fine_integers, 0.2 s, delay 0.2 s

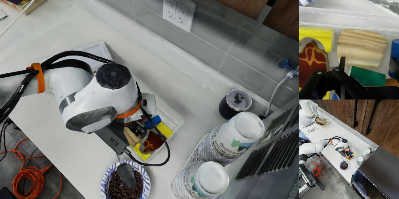R 714 -328 29, 2 0 -100, 3 100 0, 71. Camera 577 -527 707, 35 29 -89, 63 -78 0
71425,-32793,2871,472,31250,-73,7086

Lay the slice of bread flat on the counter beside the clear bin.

70762,-32872,1861,344,31459,38,8836
